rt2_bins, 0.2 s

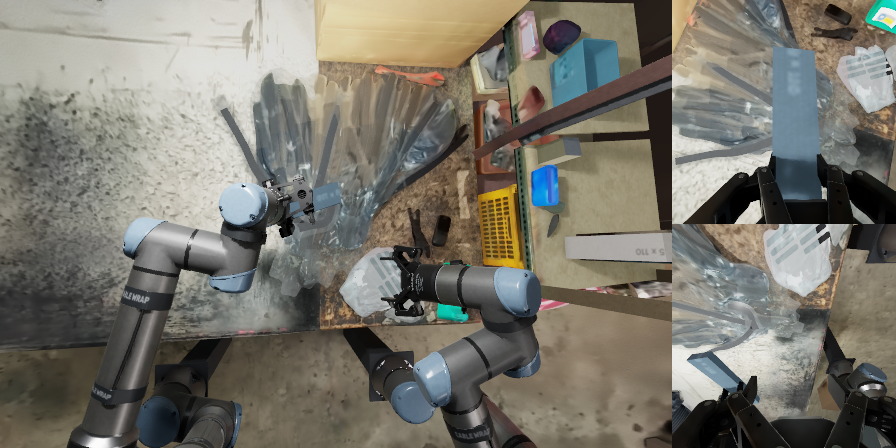R 379 -201 422, 1 50 -87, -100 0 0, 87. L 550 18 310, 8 -24 -97, -95 -33 0, 50. Camera 450 22 1197, 7 -15 -99, -1 -99 15

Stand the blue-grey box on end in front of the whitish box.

0 128 128 128 128 128 128 1 98 99 142 128 127 112 225
